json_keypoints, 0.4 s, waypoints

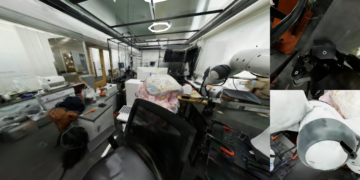R 231 -603 103, 1 0 -100, -43 -90 0, 89. Camera 271 609 684, 69 -64 -35, -68 -74 1
{"arm": {"points": [230.5, -602.8, 222.6, 254.8, -554.0, 102.5, 207.5, -652.3, 102.6]}}

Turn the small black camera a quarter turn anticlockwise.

{"arm": {"points": [231.6, -603.1, 220.3, 255.2, -553.6, 100.3, 207.3, -652.3, 100.3]}}
